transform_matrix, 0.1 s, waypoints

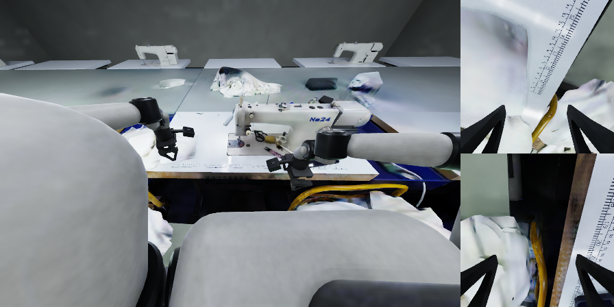R 342 -180 325, -1 0 -100, 100 1 -1, 89. L 450 306 371, 0 1 -100, -94 -33 0, 68. Base. Camera 63 59 773, 69 0 -73, -2 -100 -1
right matrix: -0.010 1.000 -0.012 0.342 1.000 0.010 -0.004 -0.180 -0.004 -0.012 -1.000 0.325; gripper: 0.089
left matrix: 0.332 -0.943 -0.002 0.450 -0.943 -0.332 0.014 0.306 -0.014 -0.003 -1.000 0.371; gripper: 0.068
base: 0.000 0.000 0.000

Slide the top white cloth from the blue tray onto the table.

left matrix: 0.345 -0.939 0.005 0.460 -0.939 -0.344 0.014 0.315 -0.011 -0.010 -1.000 0.376; gripper: 0.069
base: -0.001 0.000 0.000
